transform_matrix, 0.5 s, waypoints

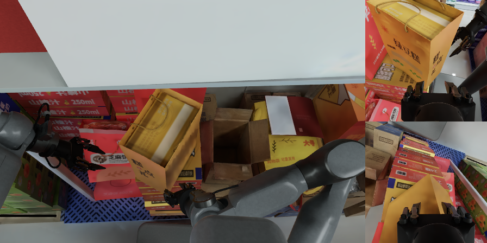R 291 79 14, 45 32 -84, -43 89 11, 52. L 337 304 136, 5 -65 -76, -97 -20 11, 52. Camera 33 57 1077, 43 0 -90, 4 -100 2
right matrix: -0.783 -0.435 0.445 0.291 -0.317 0.894 0.317 0.079 -0.536 0.107 -0.838 0.014; gripper: 0.052
left matrix: 0.221 -0.974 0.048 0.337 -0.737 -0.199 -0.646 0.304 0.639 0.108 -0.762 0.136; gripper: 0.052

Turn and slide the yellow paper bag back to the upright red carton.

right matrix: -0.785 -0.431 0.445 0.307 -0.313 0.896 0.315 0.094 -0.535 0.108 -0.838 0.021
left matrix: 0.221 -0.974 0.048 0.337 -0.737 -0.199 -0.646 0.303 0.639 0.108 -0.762 0.136
